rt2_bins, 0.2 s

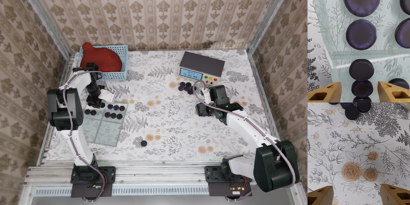R 298 -226 90, 54 14 -83, 26 -96 0, 50. L 367 314 39, -1 1 -100, -98 19 1, 40. Camera -156 -6 944, 49 3 -87, 0 -100 -4

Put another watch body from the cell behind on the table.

0 128 128 128 128 128 128 117 128 128 127 128 128 128 144
